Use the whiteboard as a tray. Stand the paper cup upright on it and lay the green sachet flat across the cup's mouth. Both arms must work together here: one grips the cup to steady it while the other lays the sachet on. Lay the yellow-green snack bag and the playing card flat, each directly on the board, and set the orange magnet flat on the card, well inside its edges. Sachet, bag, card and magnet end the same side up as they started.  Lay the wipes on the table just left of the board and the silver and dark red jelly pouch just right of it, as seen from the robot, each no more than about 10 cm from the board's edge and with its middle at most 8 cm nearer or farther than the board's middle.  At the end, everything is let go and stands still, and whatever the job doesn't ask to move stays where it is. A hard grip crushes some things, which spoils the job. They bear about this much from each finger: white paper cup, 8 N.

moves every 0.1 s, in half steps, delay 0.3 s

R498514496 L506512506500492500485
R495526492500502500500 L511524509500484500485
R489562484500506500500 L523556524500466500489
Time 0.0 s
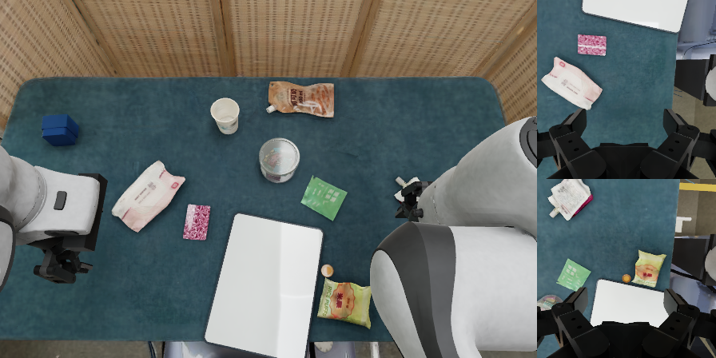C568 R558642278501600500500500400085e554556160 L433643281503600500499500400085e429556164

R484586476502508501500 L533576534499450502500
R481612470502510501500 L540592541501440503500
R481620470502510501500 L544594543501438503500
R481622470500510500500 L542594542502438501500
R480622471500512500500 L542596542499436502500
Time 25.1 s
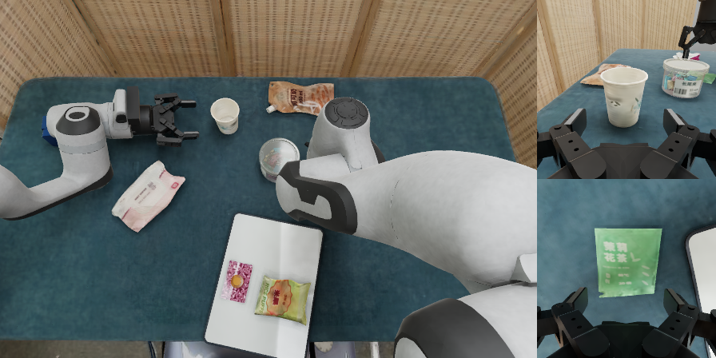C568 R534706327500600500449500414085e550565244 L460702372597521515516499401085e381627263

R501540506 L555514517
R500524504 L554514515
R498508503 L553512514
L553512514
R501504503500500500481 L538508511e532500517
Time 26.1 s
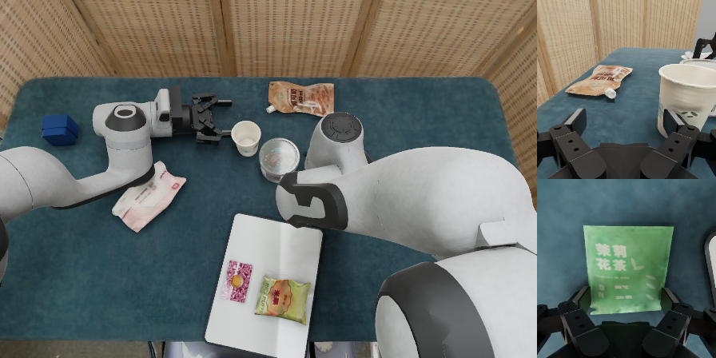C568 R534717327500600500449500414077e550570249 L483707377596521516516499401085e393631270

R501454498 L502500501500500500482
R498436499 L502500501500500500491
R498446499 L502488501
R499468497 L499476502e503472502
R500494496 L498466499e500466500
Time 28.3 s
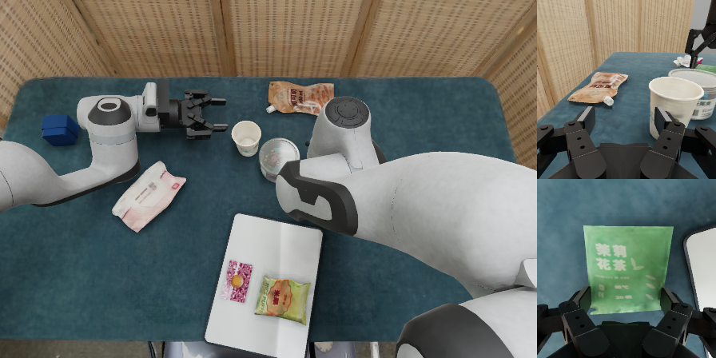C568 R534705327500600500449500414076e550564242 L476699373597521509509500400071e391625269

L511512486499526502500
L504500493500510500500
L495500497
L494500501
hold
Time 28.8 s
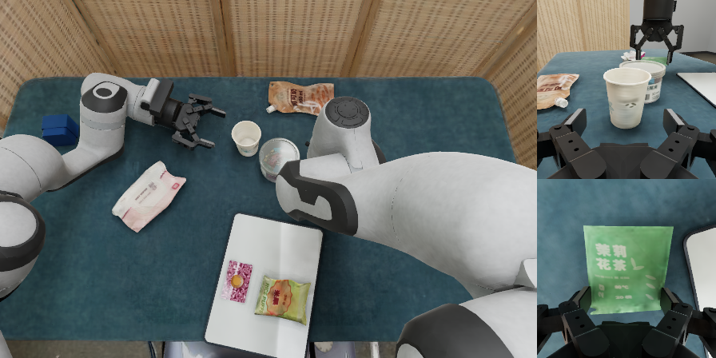C568 R534705327500600500449500414076e550564242 L475702363594520474474499403085e401635274

hold
hold
hold
hold
hold
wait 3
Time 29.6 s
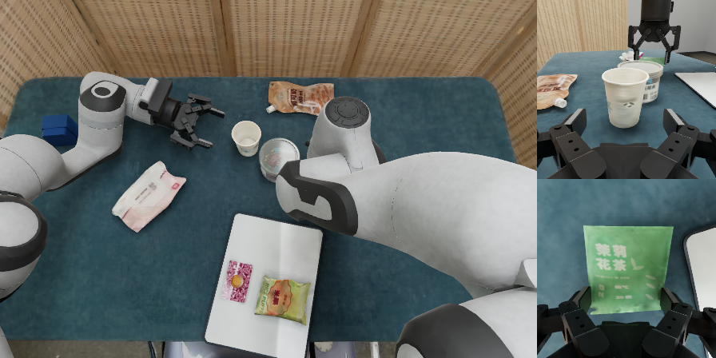C568 R534705327500600500449500414076e550564242 L474702363594520474473499404085e401635274

L517504496
L531508491
L551512486
L555510487
L556508485
L554510484e515482507
L554512484e517484506
L551512486
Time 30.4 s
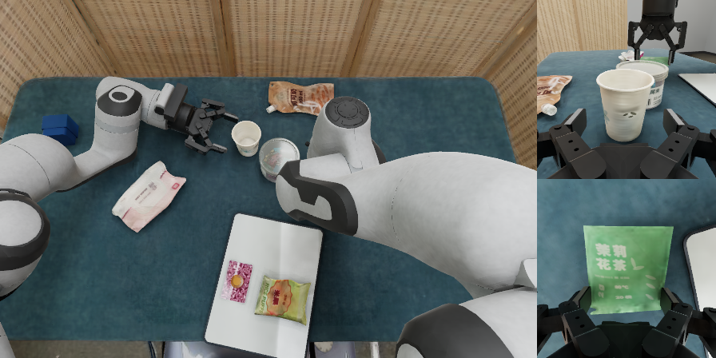C568 R534705327500600500449500414076e550564242 L484704361594520473473499404085e403634275

L536506491
L520504494
L507500497
L504498498
L503498499500500500478
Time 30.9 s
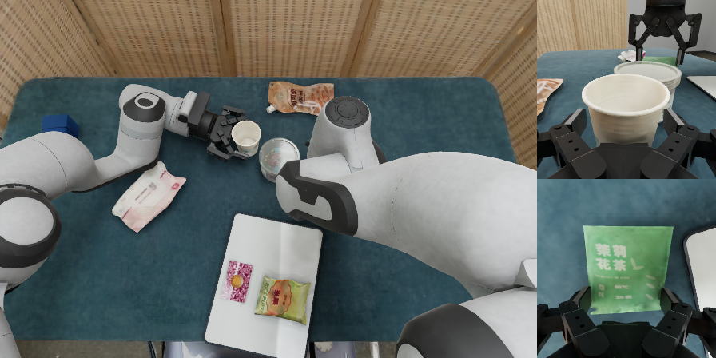C568 R534705327500600500449500414076e550564242 L496707357594521473473499404085e406632276

L500498500500500500478
L500498500500500500482
L501498498500500500491
L501486498
L501476498
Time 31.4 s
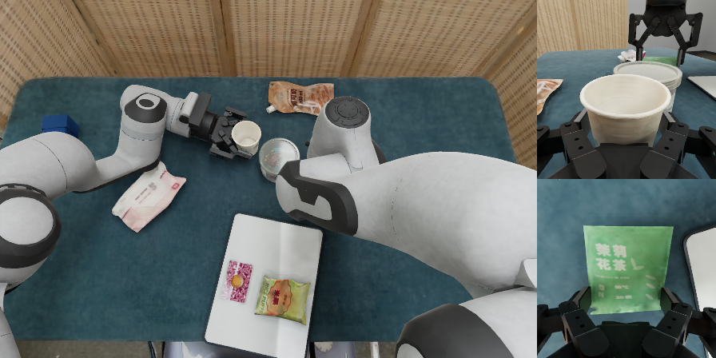C568 R534705327500600500449500414076e550564242 L497707357594520473473499404067e406631276

L500468500e498468499
L500468500e500468500
L501484498
hold
L500506500
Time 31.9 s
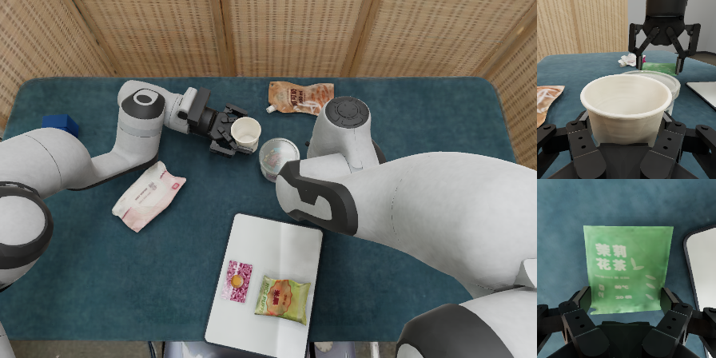C568 R534705327500600500449500414076e550564242 L497701357594520473473499404063e406628276

hold
hold
hold
hold
hold
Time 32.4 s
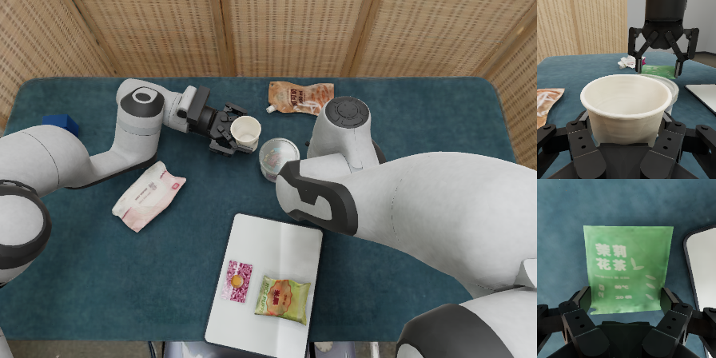C568 R534705327500600500449500414076e550564242 L497700357594520473473499404063e406626276

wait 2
L484494492
L468490487
L441476459500494500500
L429466435500490500500
L454466399500484500500
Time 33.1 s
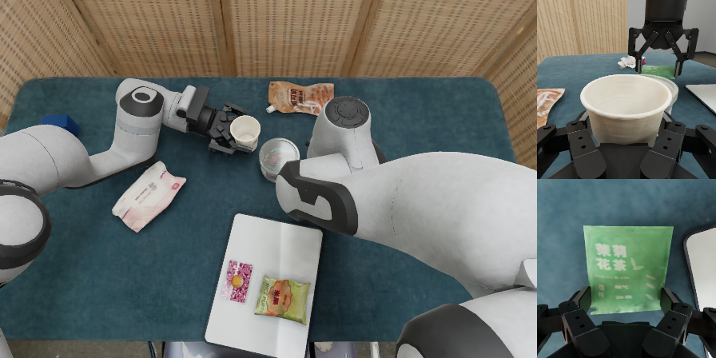C568 R534705327500600500449500414076e550564242 L495700357594521473473499404063e404624275

L488480427502488501500
L512486416502484501500
L530488401502478501500
L540486358500472500500
R498484499 L560498356501470503500
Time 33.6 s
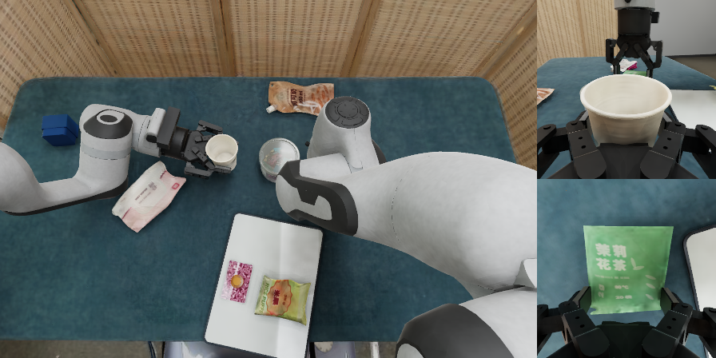C568 R534705327500600500449500414076e550564242 L484694340596520483482499402063e388606263

R497468498 L576504380502472501500e470486465
R480434479500488500490 L590522396502476501500e474534496
R462414458500478500490 L594532400502478501500
R436414432500466500490 L579542436502482501500
R424430421500458500490 L563544459502488501500
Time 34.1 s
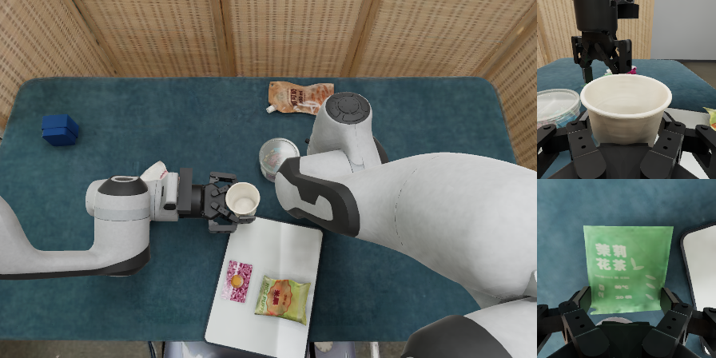C568 R533700326500600500451500413076e550562238 L499693309598520505506499400063e379598252

R415458413499454502490 L529534492502494501500
R416470411500454500490 L513522498
R422488417500458500490 L499514502
R427502424500460500490 L498514499
R456518454499474502490 L500512496
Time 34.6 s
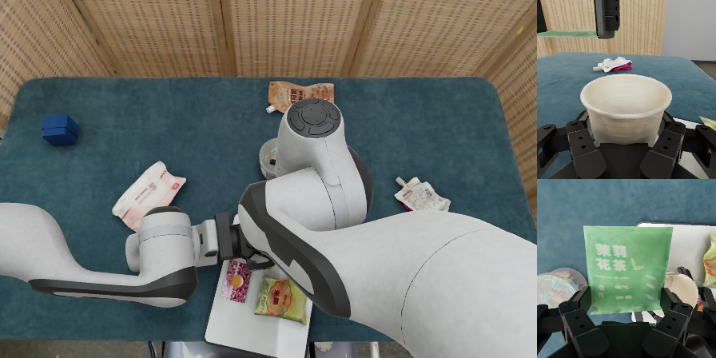C568 R515682308500600500486500401076e548552218 L515703296597521516517499401063e375619257

R480526479500488500490 L503506499
R499518497
R499508502
hold
hold
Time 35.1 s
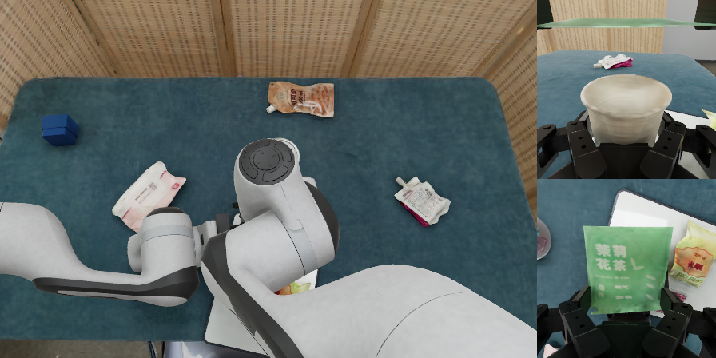C568 R502684295500600499511499401076e546551211 L515705296596521516517499401063e376621258

hold
hold
R500514500
R501526498
R500540500
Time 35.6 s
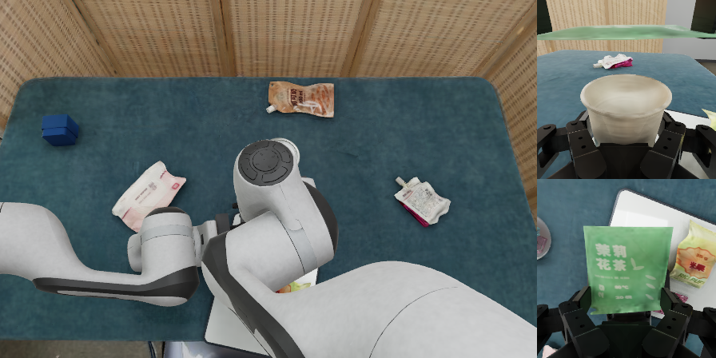C568 R502684295500600499511499401076e546551213 L515705296596521516516499401063e376621258

R501544503
R500532504
R500522504
R501508503
R501504503
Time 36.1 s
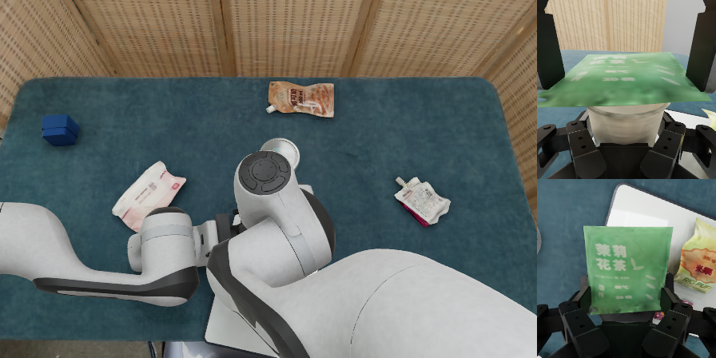C568 R502692294500600499511499401076e545552218 L515705296596521516516499401063e376621258

R501502503502500501514
R501500503502500501509
R502500501500500500509
hold
R502492501
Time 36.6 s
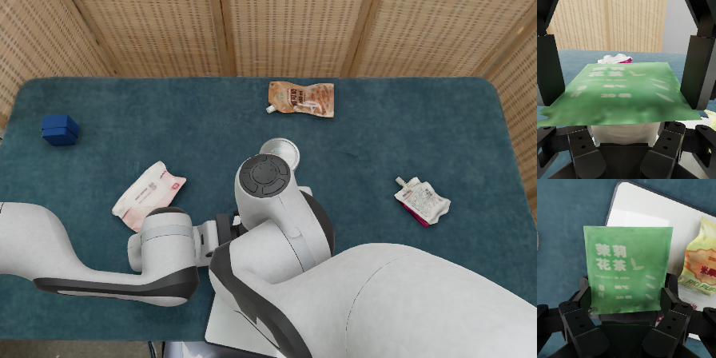C568 R502694295500600500511500401080e545553220 L515706296596521516516499401063e376621258

R500486500
R500472500
R498462499
R498468499
R498478496
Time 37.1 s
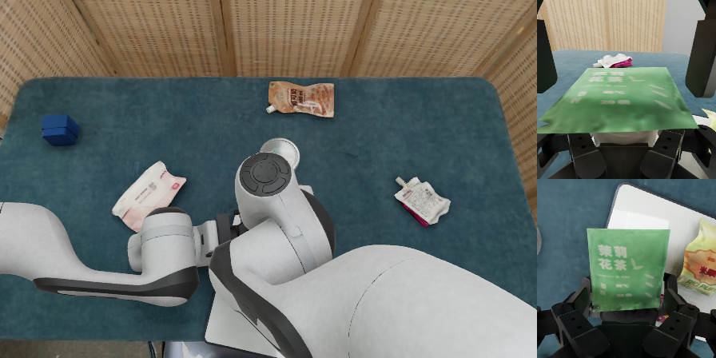C568 R502692295500600500511500401085e545553218 L515706296596521516516499401063e376621258

R499494497
hold
hold
hold
R511494502499492502500 L500498500500500500522
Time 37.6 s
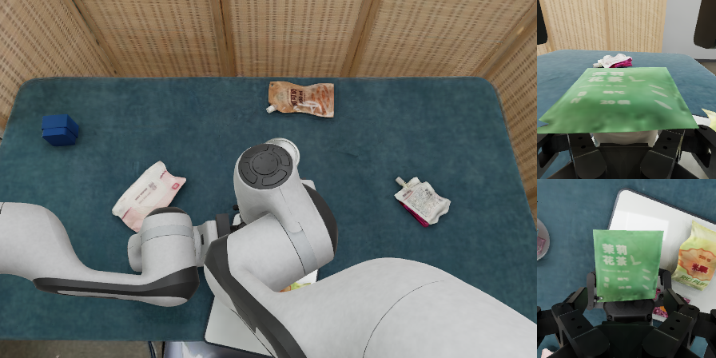C568 R502686295500600500511500401085e546551213 L515706296596521516516499401063e376621258

R521488504500486500500 L500498500500500500522
R557490514500468500500 L500498500501500498518
R583496518500452500500 L498498503501500498509
R605506524499444502500 L484494499
R605510527501440503500 L469492497
R602514525502438501500 L445486490
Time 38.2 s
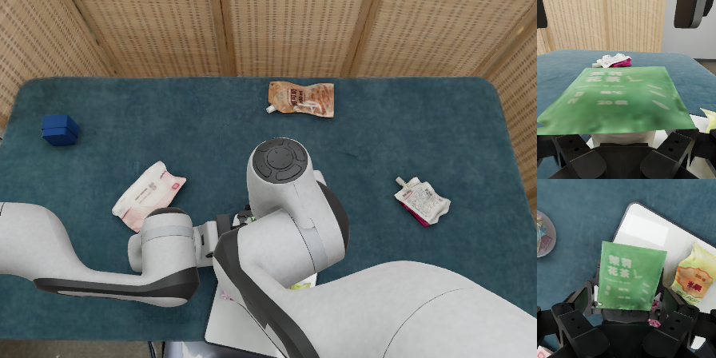C568 R509685297500600500530499404085e547551212 L515706296597521515516499401085e376620257

R602516525500438500500 L433482487
R604518526500438500500 L427480486
R604518529500438500500 L429480485
R605520527500440500500 L448482489497500501500
R604522526500440500500 L465480495495500504500
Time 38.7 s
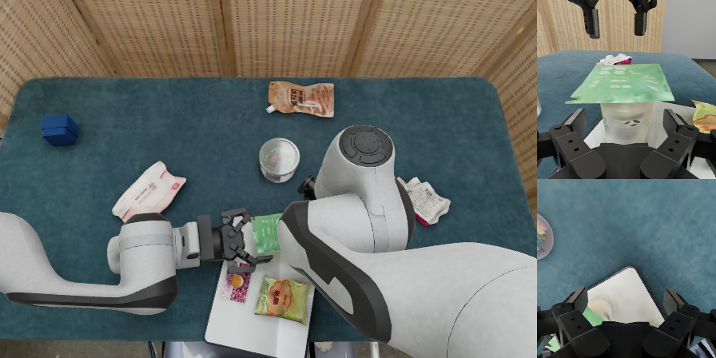C568 R537687303500600499577499436085e552551214 L504703295596521516517500401085e372612251

R604524529502438501500 L456476515487496518460
R604524529502438501500 L433472532476492532460
R604526529499438502500 L411472546471486543463e594332457
R602526530499438502500 L409478545467484546473
R602530530500440500500 L411488549466478547482
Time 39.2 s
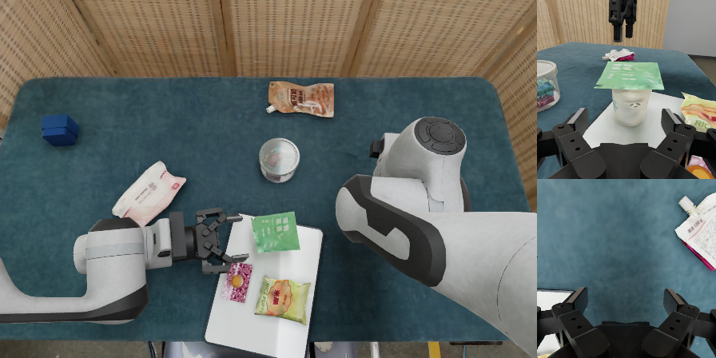C568 R565693310500600500599500490085e558553222 L489699296594530517520493402076e373595242

R603532528500440500500 L412492552468476548492
R595536525500444500500 L412498552471472548500
R589538527500448500500 L411500553472470549500
R557532518500464500500 L408504554477468549500
R530528512500482500500 L416506549480470544500
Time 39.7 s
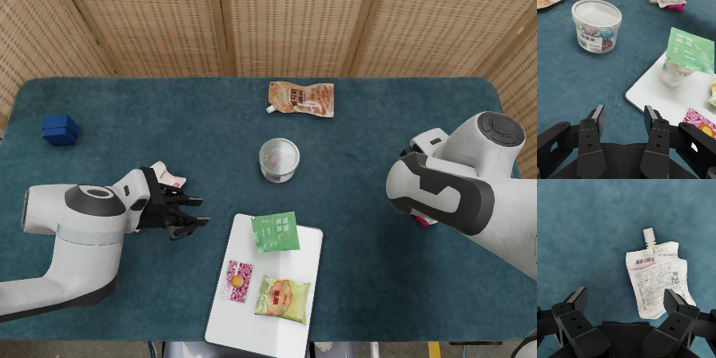C568 R592700316500600499589500546085e566559233 L464695310568571519545480413044e402562232

R504514505502492501500 L448506531488480528500
R501504503 L450508528490480527500
L465504519495486520500
L457504528493484526500
L470502519494486517500
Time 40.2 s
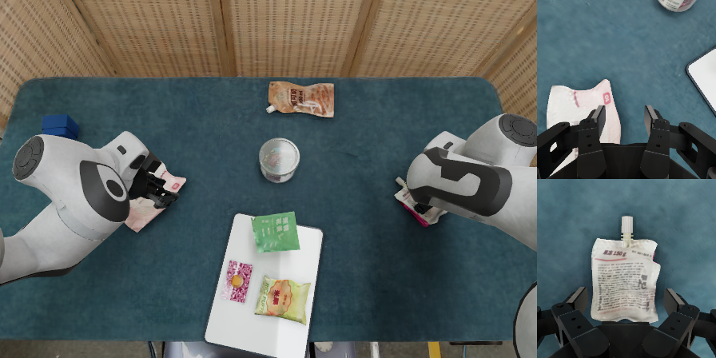C568 R603706319500600500576500565085e573564240 L445696322533593518572488431044e419557232

L468506518497488517500
L481510512498490511500
L485510509499494509500
L496504507
hold
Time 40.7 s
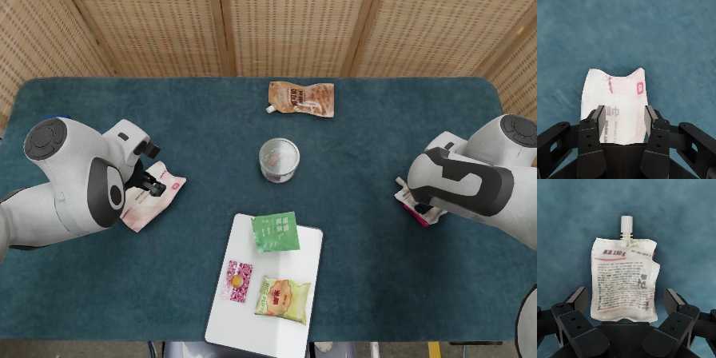C568 R603706319500600500576500565085e573564240 L436698327515597517581498441044e423558235

hold
hold
R498512499 L510498513
R496522495 L521498527
R498536496 L543504557500502500500
R500540500 L553512577500504500500
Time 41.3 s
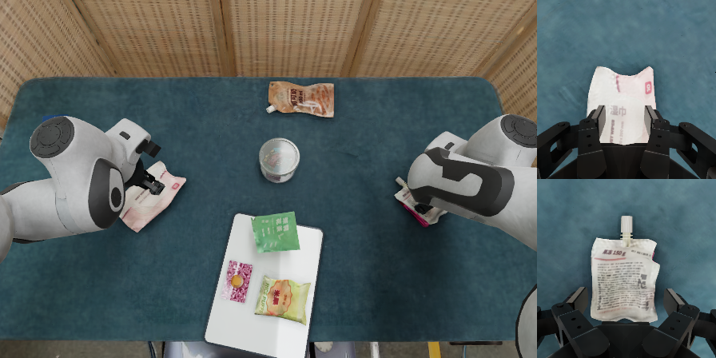C568 R603706319500600500576500565085e573565240 L435699328512598517582500443044e423559237

R501530503 L550532575
R498524499 L541544560498504499500
R497520498 L515550528
R496520495 L503546514
R495516497 L496540502
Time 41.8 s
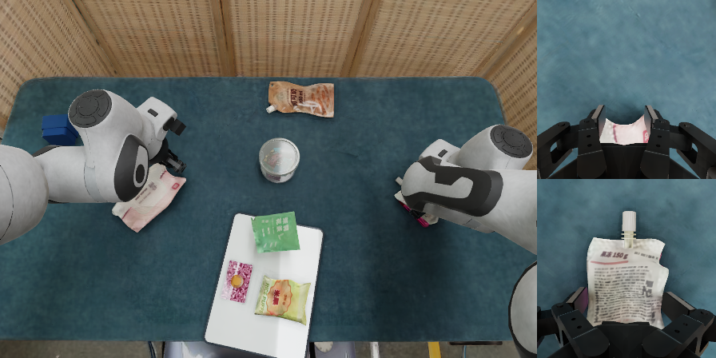C568 R602713319500600501576500565085e575567243 L447702342513598517581500441044e425565247

R496512495 L501534503
R496510495497500501473 L502518504
R498510496497500501473 L501504503
R498510496497500501476
R500510500498500499485
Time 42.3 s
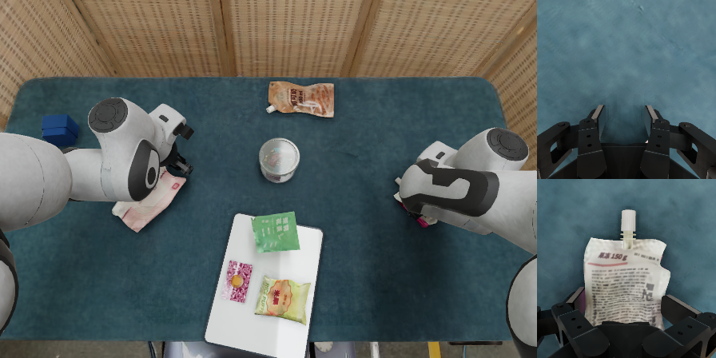C568 R602715319500600501576500565083e575568244 L448713345513598516580499440044e425572255

R506508506502502497494
R511506509
R510496506
R504488500
R503466499
